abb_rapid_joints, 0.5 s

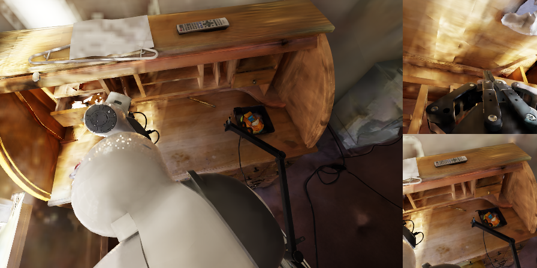R joints 22 17 -18 -124 -7 176 14, -56 700 393, 2 57 -82, -100 1 -1, 0. Camera 3 179 1026, 26 42 -87, 85 -53 0
MoveAbsJ [22.0,16.8,-18.2,-124.0,-7.0,175.6,14.4], vmax, fine, tool0;
g_MoveTo 0.0;

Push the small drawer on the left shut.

MoveAbsJ [30.9,26.3,-23.7,-117.9,-7.8,184.5,21.4], vmax, fine, tool0;
